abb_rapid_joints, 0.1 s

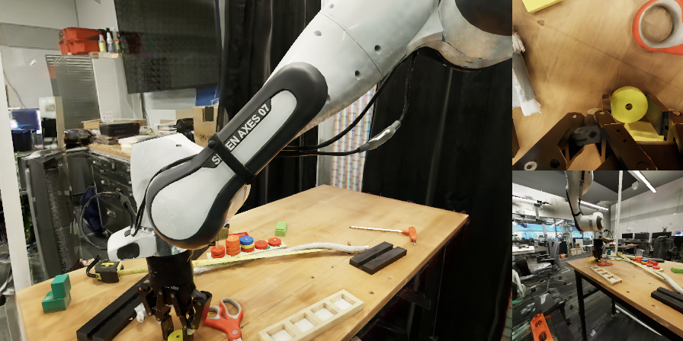R joints 6 24 21 -112 -11 134 -81, 552 265 16, -1 0 -100, -92 -40 1, 35. Camera 122 471 407, 71 -67 -22, -69 -72 -3
MoveAbsJ [5.5,24.4,21.2,-112.4,-10.9,133.9,-80.5], vmax, fine, tool0;
g_MoveTo 35.5;

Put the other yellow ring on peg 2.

MoveAbsJ [4.7,24.6,21.1,-111.6,-10.2,133.3,-82.0], vmax, fine, tool0;
g_MoveTo 0.1;
